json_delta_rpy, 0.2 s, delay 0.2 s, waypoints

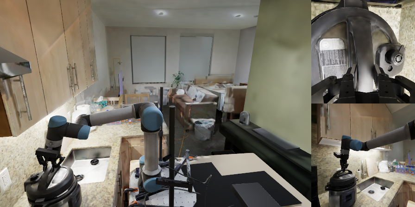R 547 173 461, 31 -1 -95, 95 0 31, 25. Camera 91 998 1042, -14 -95 -28, -99 15 0

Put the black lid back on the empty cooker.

{"arm": {"position": {"x": 0.4, "y": 0.4, "z": 0.4}, "grip": 0.07}}
